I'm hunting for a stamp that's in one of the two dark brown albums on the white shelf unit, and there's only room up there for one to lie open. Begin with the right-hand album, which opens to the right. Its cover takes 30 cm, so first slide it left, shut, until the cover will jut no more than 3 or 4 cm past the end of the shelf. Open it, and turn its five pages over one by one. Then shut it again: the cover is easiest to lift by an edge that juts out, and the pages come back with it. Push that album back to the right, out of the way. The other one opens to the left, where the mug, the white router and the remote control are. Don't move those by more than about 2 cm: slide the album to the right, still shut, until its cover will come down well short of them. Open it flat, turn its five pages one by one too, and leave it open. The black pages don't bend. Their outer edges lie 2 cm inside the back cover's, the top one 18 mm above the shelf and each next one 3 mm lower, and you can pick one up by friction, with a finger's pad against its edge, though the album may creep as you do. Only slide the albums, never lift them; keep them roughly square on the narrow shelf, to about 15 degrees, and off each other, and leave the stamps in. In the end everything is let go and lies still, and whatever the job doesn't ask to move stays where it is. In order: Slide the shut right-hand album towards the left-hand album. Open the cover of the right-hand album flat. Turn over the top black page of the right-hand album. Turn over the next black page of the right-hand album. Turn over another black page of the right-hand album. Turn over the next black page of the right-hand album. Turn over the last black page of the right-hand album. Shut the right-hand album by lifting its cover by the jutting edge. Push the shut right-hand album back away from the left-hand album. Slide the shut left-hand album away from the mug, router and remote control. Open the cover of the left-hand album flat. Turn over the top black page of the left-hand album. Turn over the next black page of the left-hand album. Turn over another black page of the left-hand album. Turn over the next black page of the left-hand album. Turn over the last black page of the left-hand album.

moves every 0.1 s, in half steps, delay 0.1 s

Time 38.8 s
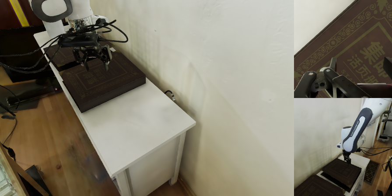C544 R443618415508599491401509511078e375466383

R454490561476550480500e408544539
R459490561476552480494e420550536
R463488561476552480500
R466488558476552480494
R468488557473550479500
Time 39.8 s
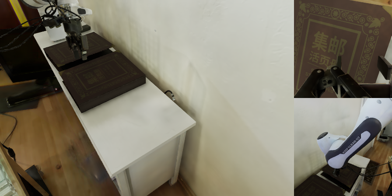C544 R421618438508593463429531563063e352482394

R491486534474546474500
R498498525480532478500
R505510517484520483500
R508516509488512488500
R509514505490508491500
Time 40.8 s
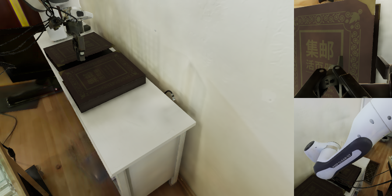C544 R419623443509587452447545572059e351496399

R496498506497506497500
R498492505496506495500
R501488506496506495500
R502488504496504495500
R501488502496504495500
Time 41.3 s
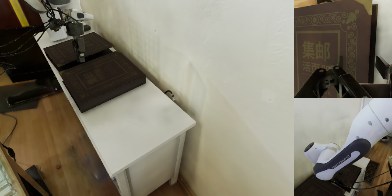C544 R418625444507587452447544572059e352497399

R502488499494504496500
R501490497494502496500
R501494497
hold
hold
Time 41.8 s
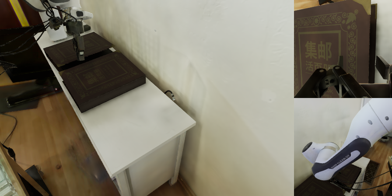C544 R418623444508586450449547572059e353497399

hold
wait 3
R503520501
R505540502
R508546499
R512544497502502499500
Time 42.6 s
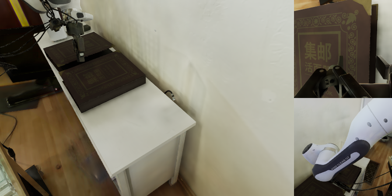C544 R418625443508586449449548572059e353498400

R524530481
R534518468
R532482469506500499500
R527448471507500501500
R525404467508498503500
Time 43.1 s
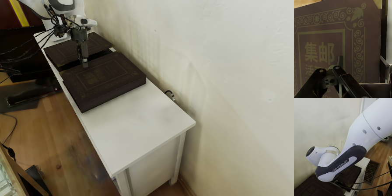C544 R422629439508585447451550572059e355500400

R528366458508498503500
R531344441509498505500
R529336426509498507500e499342431
R532344406513500514500e512336416
R535356394516500517500
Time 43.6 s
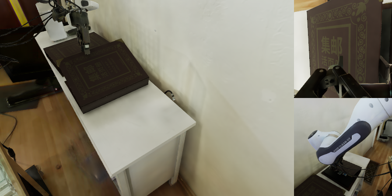C544 R431608435509586450451548573059e355485395

R541374382522500521500
R542392375525498522500
R535420385526496519500
R528442397525496518500
R520458411522496517500
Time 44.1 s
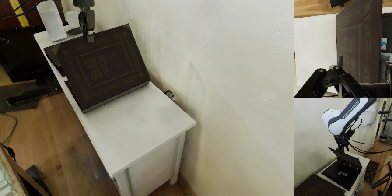C544 R443585416500591458449536578059e361464382

R508474438519494514500
R514484442521494513500e540440426
R523488438525494513500e546444424
R534488427528496514500
R526490439525498513500
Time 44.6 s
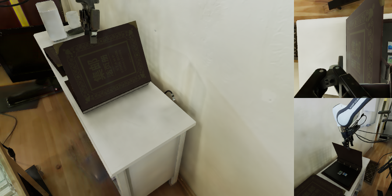C544 R450579402493593465446526580059e367455372

R528492438526498515500
R529494440528496514500
R535496435530496515500
R526498450527496512500
R526506450534498514500
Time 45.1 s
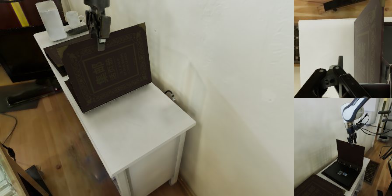C544 R458577388485595474444513582059e376450364

R527514451540498518500
R524518459539500516500
R529528455540500518500
R529536455544500520500
R524536466538500518500
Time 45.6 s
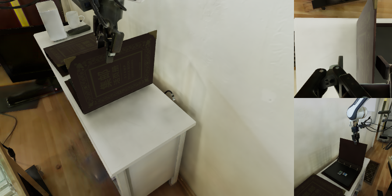C544 R465579377474596492444492583059e385450359

R532540458530500515500
R538544457524498511500
R544552455521498508500e571544513
R534544468516498506500e558536512
R536550467516498506500
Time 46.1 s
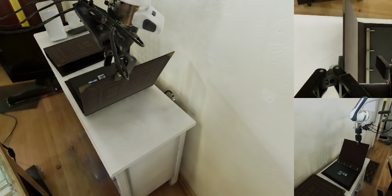C544 R472586365466594507446474580059e397454358

R538552466518498506500
R542560460518500507500
R536552467515500504500
R536560467515500504500
R537566469514500503500
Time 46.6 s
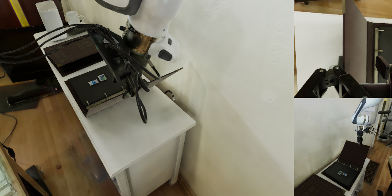C544 R478595356461591514448466578059e408462359

R540574466515500504500
R533564475512500503500
R531570476512500503500
R530576478512498502500
R532584478513500501500
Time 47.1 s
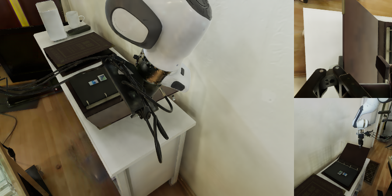C544 R483606348458589518449461577059e419472358

R525570487512500502500
R523576492511500500500
R522582495508500499500e543562488
R522590495507500497500e542566486
R518576501507500497500
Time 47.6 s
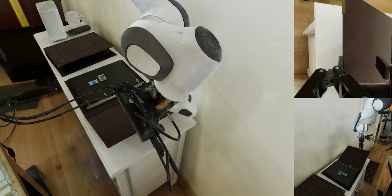C544 R486619342456587521450457575059e428483355

R517582504507500495500
R516590506504500494500
R515578509504500494500
R515570509504500494500
R516560506504500494500
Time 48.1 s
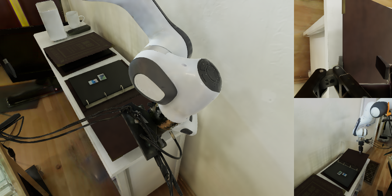C544 R487632340455587521451456575059e433493353

R526540495505500491500
R534526483505502491500
R539500475505502491500
R539478470505502491500
R521436489506500493500
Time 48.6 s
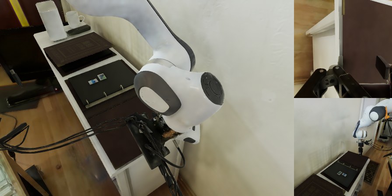C544 R490638338455587521450456575059e436498351

R503400507505500496500
R494412516
R486434513
R481464506
R478486499
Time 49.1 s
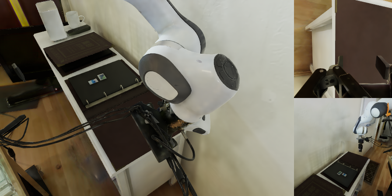C544 R495626338457587524449455574059e434493350

R478494494
R482496493
R488494497
R496492500
R501494502e496484495
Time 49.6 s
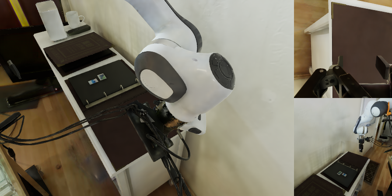C544 R491626338456587523450455574059e433491351

R504498500
R506502498
R504504498
R502506499
R503504501
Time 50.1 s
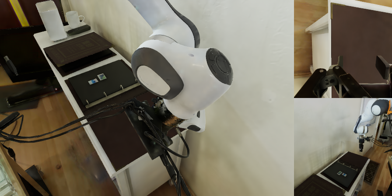C544 R491625338458588523449456574059e433489351

R504502498
R504500498
R504498498
R504498500
R504500500
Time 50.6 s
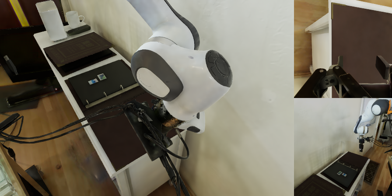C544 R491625338458588523450456574059e433489351

hold
hold
hold
R485500526496502500505
R469500550492504501505
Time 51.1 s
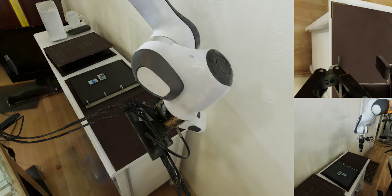C544 R492625338458588523449456574060e432488351

R453498572487508501500
R456496560487508501500
R450492565487510499506
R445490565487512499506
R440490569486514497500
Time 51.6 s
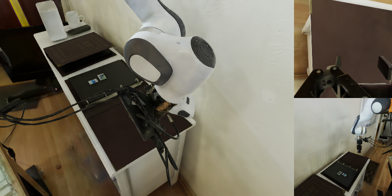C544 R486625349457588519450459577068e428486357

R452490551490512498500
R450490556490512498505
R447490560490514498505
R442492568488516497500
R456492554490514498500
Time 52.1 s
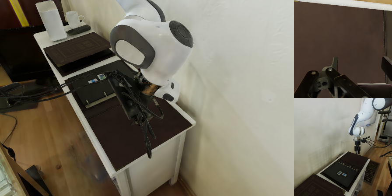C544 R478624360457589514453465581075e422482364

R451494558490516498505e460468524
R450494561490516498505e457470523
R443494566488518497500
R455492548490514498500
R450494552488514497500
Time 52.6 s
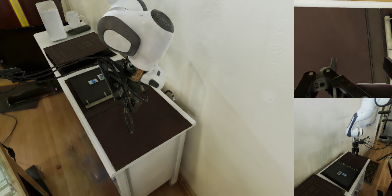C544 R470624373458590511457470585080e415478369

R447494555486516497500
R440496563481520497500
R452496546486516497500
R450496550484516498500
R448496551484518498500
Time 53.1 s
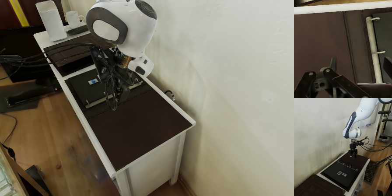C544 R461624385459591505461477589080e408476374

R442496558481520497500
R455496543486516497500
R452498546484514498500e462488518
R449498548483516496500
R443498555481518497500
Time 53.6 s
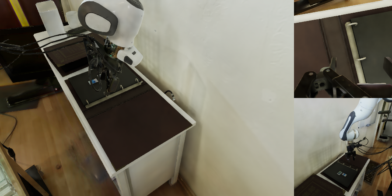C544 R452624396459591500467485593080e401475379

R456496540484514498500
R453496542481514497500
R452498546481514497500
R448498557480516498500
R462498543484512498500
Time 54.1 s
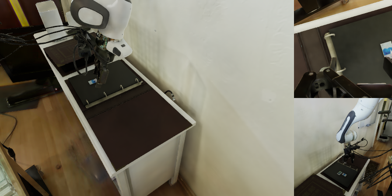C544 R443624407459591495474493596080e395475382

R459500546482514499500
R455502548478516501500
R449504554476516499500
R444508563472516501500
R441512566470518502500
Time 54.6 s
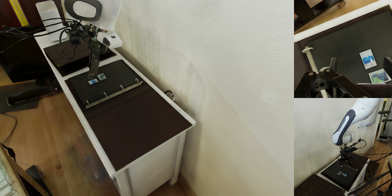C544 R434623418460591490480502598080e389476386

R450516556472516501500
R456528554477512501500
R459540552481510502500
R464544548485508500500e494554531
R469554539487506501500e497558529
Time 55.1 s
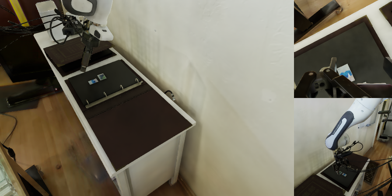C544 R423625432459590484487511598080e384481390

R476558530489504500500
R485558520492504501500
R493554514494504501500
R498544510494504501500
R502540504496506500500
